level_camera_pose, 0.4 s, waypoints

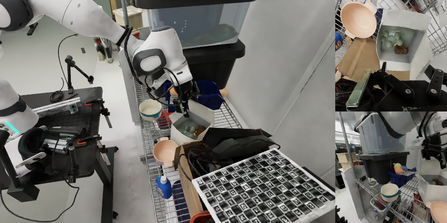R 103 556 550, 35 92 -18, 54 -4 84, 84. Camera 776, 0 72 70, 100 0 0
R526639388535592482554496584084

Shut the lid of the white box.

R514647380513599493555499583084
